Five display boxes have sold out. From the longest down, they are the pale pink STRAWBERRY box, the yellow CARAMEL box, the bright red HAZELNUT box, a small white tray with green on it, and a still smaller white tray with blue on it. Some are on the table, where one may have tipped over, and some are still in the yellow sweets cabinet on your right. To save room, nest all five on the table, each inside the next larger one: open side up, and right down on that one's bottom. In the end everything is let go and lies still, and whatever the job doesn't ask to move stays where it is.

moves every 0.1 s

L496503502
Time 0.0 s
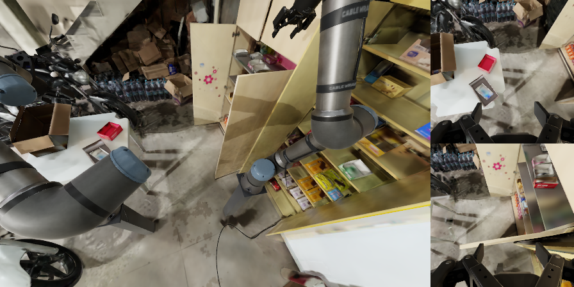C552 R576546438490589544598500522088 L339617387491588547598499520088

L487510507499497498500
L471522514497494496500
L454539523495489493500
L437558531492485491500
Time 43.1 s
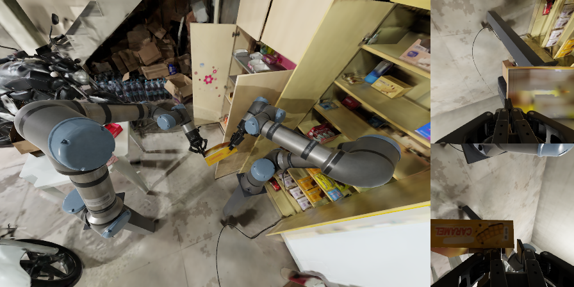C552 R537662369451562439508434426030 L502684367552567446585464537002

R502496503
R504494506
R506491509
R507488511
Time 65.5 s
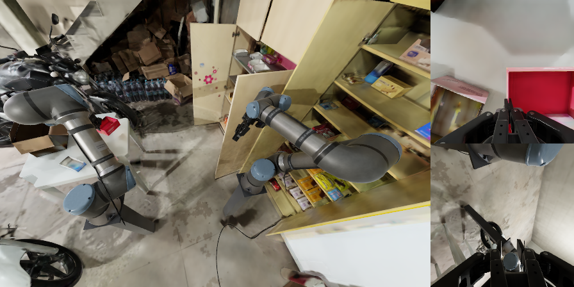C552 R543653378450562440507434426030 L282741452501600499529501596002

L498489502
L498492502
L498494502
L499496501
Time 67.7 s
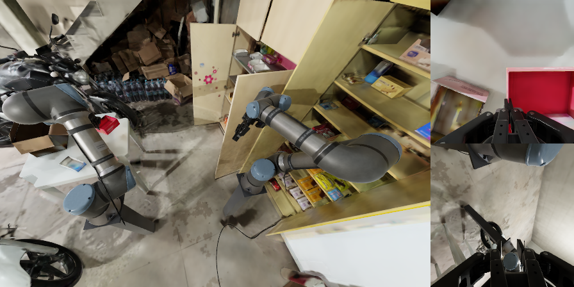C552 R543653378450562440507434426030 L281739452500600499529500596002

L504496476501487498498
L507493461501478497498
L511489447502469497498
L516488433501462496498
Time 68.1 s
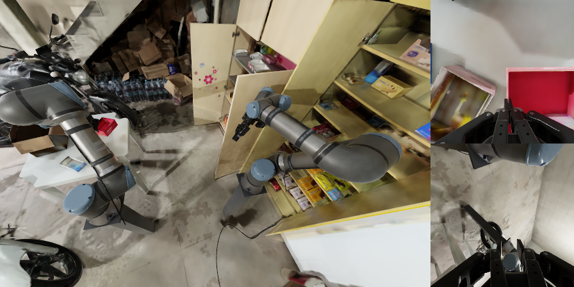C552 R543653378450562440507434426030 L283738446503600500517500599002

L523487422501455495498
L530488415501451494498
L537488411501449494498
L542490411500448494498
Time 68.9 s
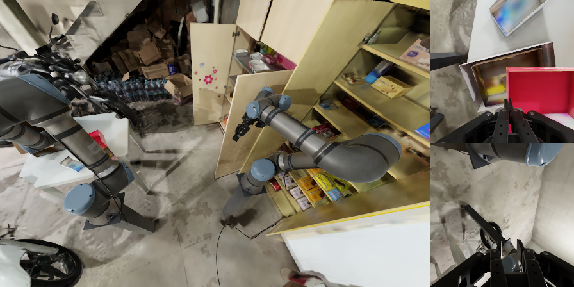C552 R543653378450562440507434426030 L300734404511599506438502579002

L531497459500474496498
L520497474500483498498
L512498486500490499498
L506498493500495500498
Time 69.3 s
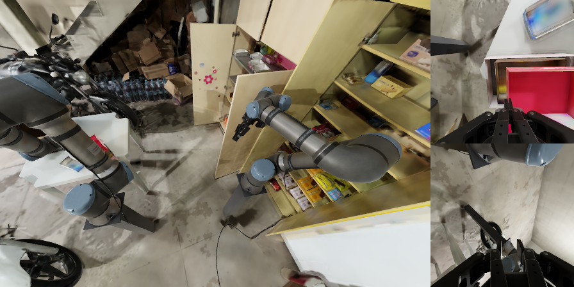C552 R543653378450562440507434426030 L306734396513599507426505567002

L502498498
L500498499
L499498500
L499498500
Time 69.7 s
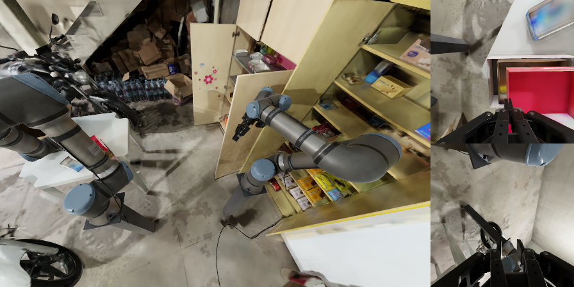C552 R543653378450562440507434426030 L307734396512599507425505566002

hold
hold
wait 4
L500505500501500501498
L500510500502500502498
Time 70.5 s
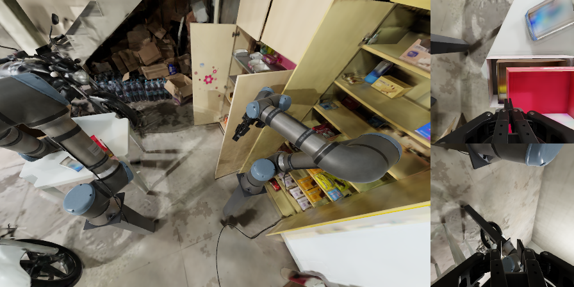C552 R543653378450562440507434426030 L306733396512599508425504566002

L500510500
L501514500
L501515500502500502498
L501513500
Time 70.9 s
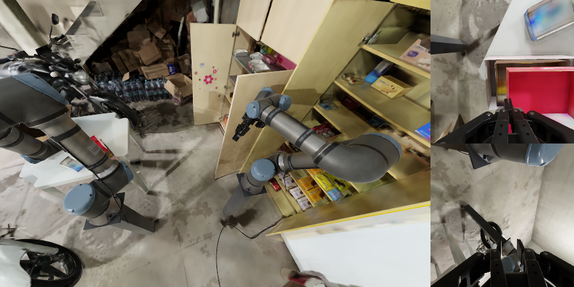C552 R543653378450562440507434426030 L306736396510599509425501566002

L501513500
L501513500
L501512500
L501512499
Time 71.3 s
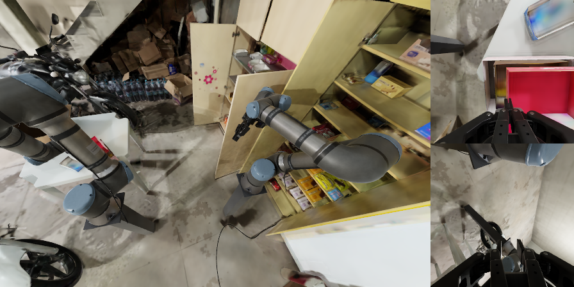C552 R543653378450562440507434426030 L306739396509599510425500566002

L501512499
L500511499
L500509499
L500508498499500500498
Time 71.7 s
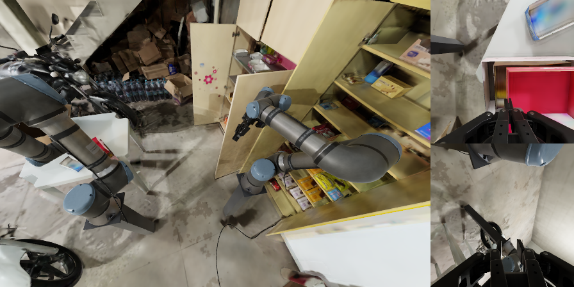C552 R543653378450562440507434426030 L306741396509599510425500566002

L500507498
L500507497498500501498
L499507497
L500507498497500502498
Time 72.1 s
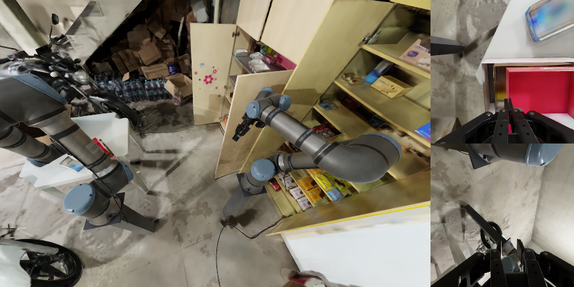C552 R543653378450562440507434426030 L306742395508599509425500566002

L501506499497500502498
L502506500497500502498
L502505501497500502498
L501505502497500502498
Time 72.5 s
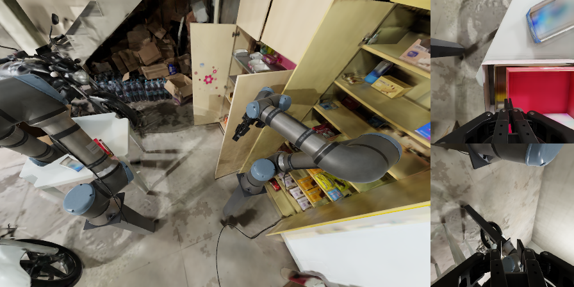C552 R543653378450562440507434426030 L306744395506600507425500566002

L501504502497500502498
L501504502497500502498
L502504502497500502498
L502504502497500502498
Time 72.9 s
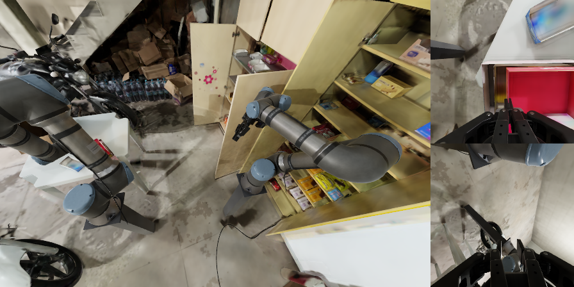C552 R543653378450562440507434426030 L306744395504600504425500566002

L502505502497500502498
L502505502497500502498
L502505502497500503498
L501504502
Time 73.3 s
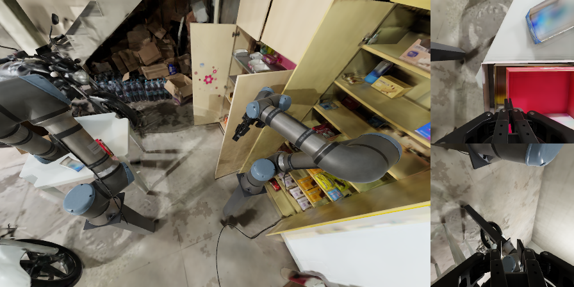C552 R543653378450562440507434426030 L306745396502600502425500566002

L501503501
L501502501
hold
hold
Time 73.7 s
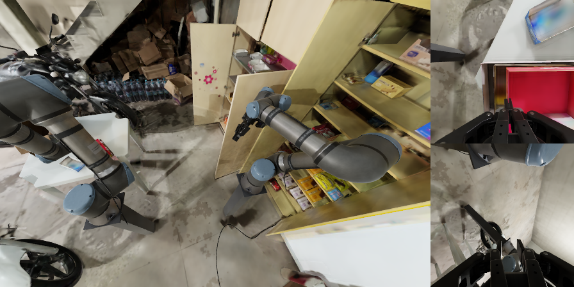C552 R543653378450562440507434426030 L307746396501600501425500566002

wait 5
L500505501
L501510501
L501515501
L501517501
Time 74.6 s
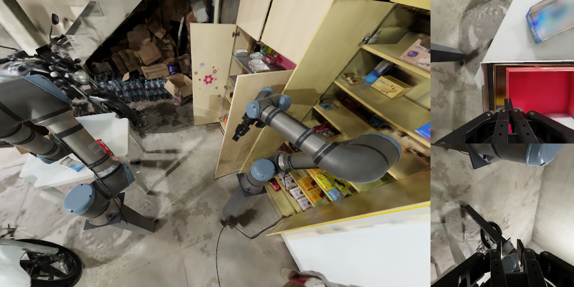C552 R543653378450562440507434426030 L307748396501600501425500566002

L501515501
L501514501
L500514501
L500512501
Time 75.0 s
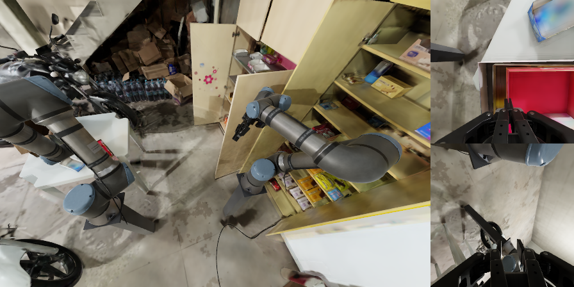C552 R543653378450562440507434426030 L307751396501600501425500566002

L500512500
L500511500
L500508500500500500514
L500505500500500500512
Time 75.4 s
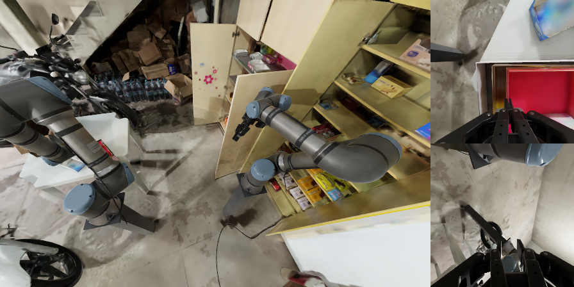C552 R543653378450562440507434426030 L307754396501600501425500566002

L500503500500500500512
L500501500500500500512
hold
hold
